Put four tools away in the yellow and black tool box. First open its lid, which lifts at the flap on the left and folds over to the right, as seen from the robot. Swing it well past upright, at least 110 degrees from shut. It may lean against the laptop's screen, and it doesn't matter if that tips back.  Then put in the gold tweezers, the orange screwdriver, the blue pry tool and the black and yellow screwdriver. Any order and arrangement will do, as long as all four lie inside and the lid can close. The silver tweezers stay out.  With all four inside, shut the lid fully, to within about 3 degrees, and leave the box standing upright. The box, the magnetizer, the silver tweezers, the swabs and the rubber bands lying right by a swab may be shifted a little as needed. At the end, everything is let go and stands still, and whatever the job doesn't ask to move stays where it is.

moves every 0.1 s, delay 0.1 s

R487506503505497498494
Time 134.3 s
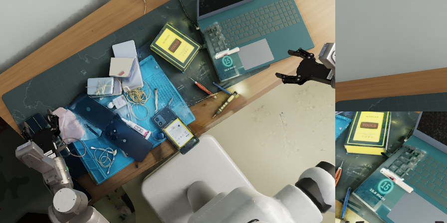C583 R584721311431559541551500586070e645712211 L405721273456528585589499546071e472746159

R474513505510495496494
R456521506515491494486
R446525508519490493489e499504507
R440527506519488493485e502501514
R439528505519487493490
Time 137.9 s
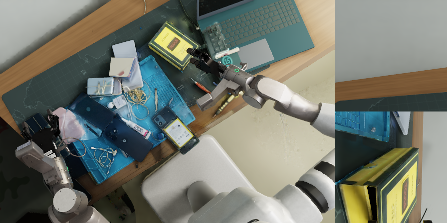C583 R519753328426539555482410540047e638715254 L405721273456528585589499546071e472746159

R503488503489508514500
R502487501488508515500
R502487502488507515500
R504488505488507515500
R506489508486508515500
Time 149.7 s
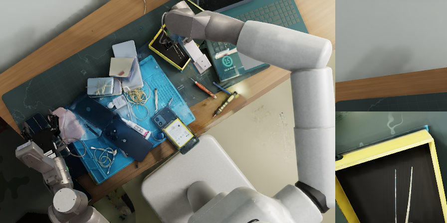C583 R505761338492599511419500442010e574666298 L405721273456528585589499546071e472746159

R505513498495500497491
R504512500493501495491
R499509501496501497507
R499508503
R501504501500500499514
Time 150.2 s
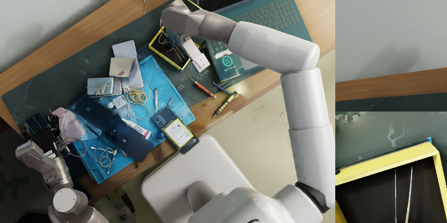C583 R505765338497600504419500442010e570669298 L405721273456528585589499546071e472746159

R501502500500500500508
hold
hold
hold
hold
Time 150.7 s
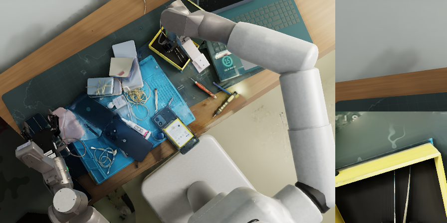C583 R505765338497600504419500442019e571668298 L405721273456528585589499546071e472746159

R501485501
R501470501
R505464494500498500506
R510467485500496499506
R521479468499492498522
R528488456499488499519
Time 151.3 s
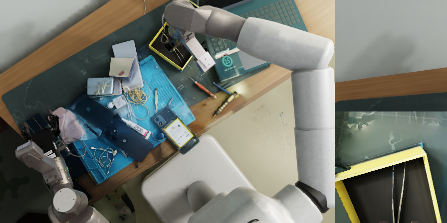C583 R509752331498600503422500438030e578661297 L405721273456528585589499546071e472746159

R534494447498487498514
R534493445498487498505
R527494456499489499500e537501497
R521495468499492499500e529506498
R510497482499496500500
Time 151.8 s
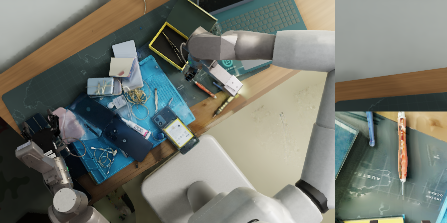C583 R524750309500600501436501424043e595657296 L405721273456528585589499546071e472746159

R503499493
hold
hold
hold
R506512495500499500491
R513524490500499500491
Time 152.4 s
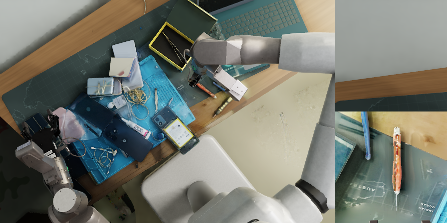C583 R525750307500600502437501422041e599659296 L405721273456528585589499546071e472746159

R517534484498499500484
R517537484498499500489
R511534489498500500492
R505529493
R502521497499500499491
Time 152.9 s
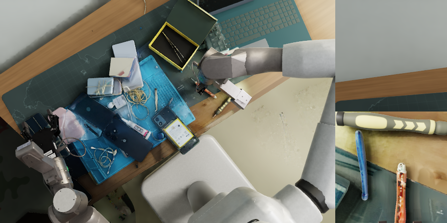C583 R531767302499600500438500422024e602666297 L405721273456528585589499546071e472746159

R501515497500500499492
R500508498500500500491
R500504498499500500495
R500501499499500500484
R500501499500500500486
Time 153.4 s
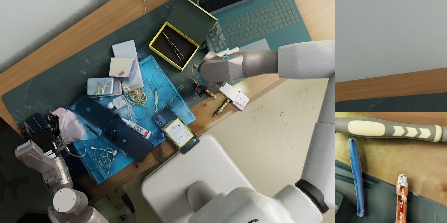C583 R531770302500600500438500422012e602668297 L405721273456528585589499546071e472746159

R500501499500500500489
R501501499500500500489
R501501499500500499489
R501501499
R500500500
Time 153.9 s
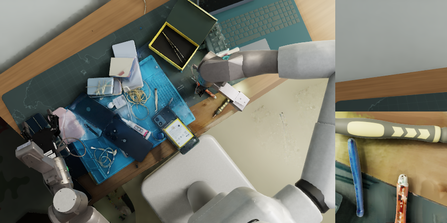C583 R531770302500600500438500422012e602668297 L405721273456528585589499546071e472746159

hold
hold
R500485501
R499470503
R494459509
R493457512
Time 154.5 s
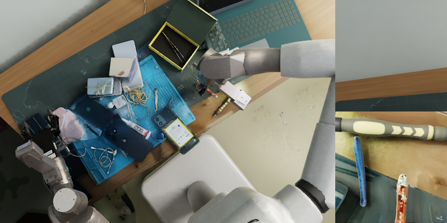C583 R531759303501600499438500422012e600664297 L405721273456528585589499546071e472746159

R485469529503502502490
R477482544505503502490
R471493555505504502490
R468498558505504502490e465515508
R470502557505505501490e463520507
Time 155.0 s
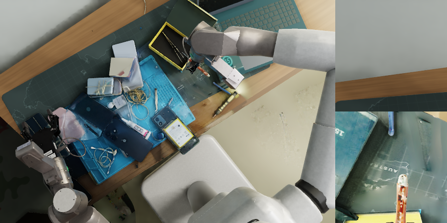C583 R520752325499600507434504425012e592662298 L405721273456528585589499546071e472746159

R470505552504504501490
R475509540502503501490
R480512531501503501490
R491508517
R499502506
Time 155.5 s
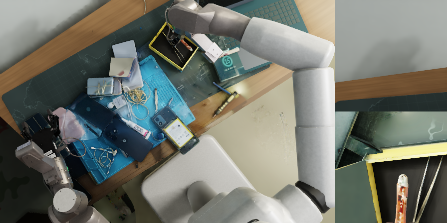C583 R510756344498599511430507429012e577668299 L405721273456528585589499546071e472746159

hold
hold
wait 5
R499512500
R498524501
R499526499500500500507
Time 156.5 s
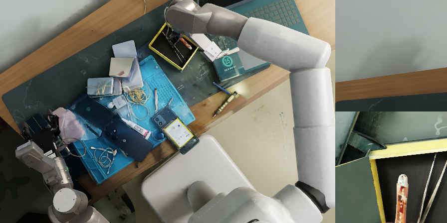C583 R510761344498599512430507429012e575669299 L405721273456528585589499546071e472746159

R499520498
R499510498500500500514e494496499
R500504499499500500507e494491498
R501499502
R501499502
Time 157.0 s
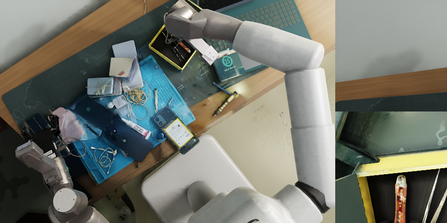C583 R509765344498599511430507429020e573670298 L405721273456528585589499546071e472746159

hold
hold
R500484500
R500469500
R508466492500508501504
R518473483500517501500
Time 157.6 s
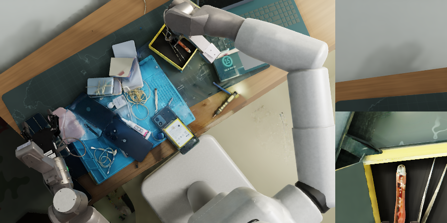C583 R510756342498599510427505432020e578665298 L405721273456528585589499546071e472746159

R534484467499529501513
R543491455498539501511
R550495448496542501518e564497494
R548495447496542502512e567510492
R545496445496542504507
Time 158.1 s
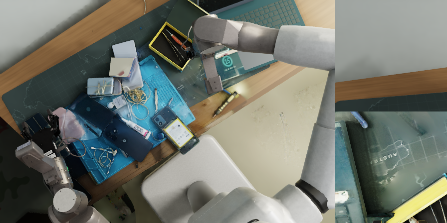C583 R530752321502600507400503495042e601658294 L405721273456528585589499546071e472746159

R544496445496542504500
R544496447496541503500
R542496448496540503500
R531497460497530503500e544529475
R522498470498521502500e532526479
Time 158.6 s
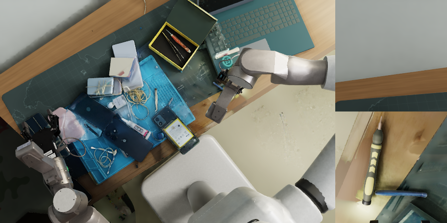C583 R552750295501600501423500564043e627666285 L405721273456528585589499546071e472746159

R510499486499511501500
R502500494
hold
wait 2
R497513496500500501492
R494526492500500501492
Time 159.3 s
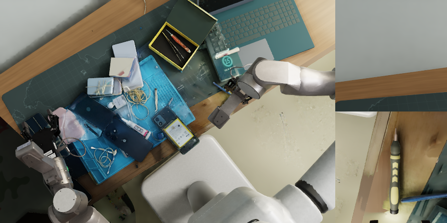C583 R553751292498600501427498568041e631671282 L405721273456528585589499546071e472746159

R496535487499500499487
R496538487499500498491
R499534491499500498493
R502529496e492510506
R503520498499500499489e497511503
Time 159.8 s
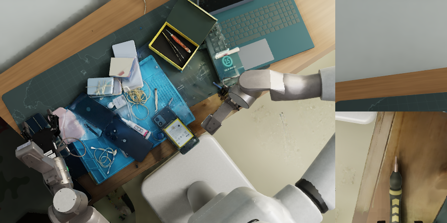C583 R550767289499600501427499569027e627671286 L405721273456528585589499546071e472746159

R502514498499500500490
R501507500500500500490
R501503501500500500495
R500502500500500500483
R500501500500500500485
